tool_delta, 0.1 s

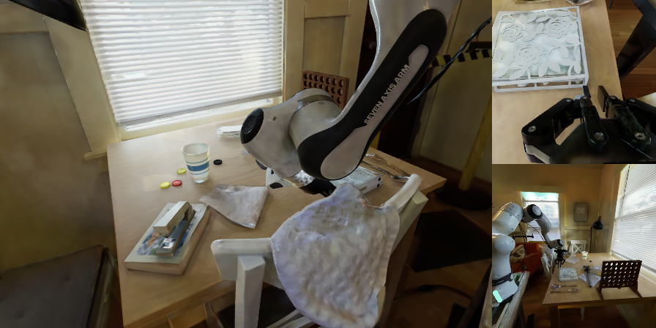R 214 411 549, 62 72 29, 45 -2 -90, 19. Camera 441, -3 47 88, 100 6 0

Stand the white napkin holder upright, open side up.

R498472479485488494505
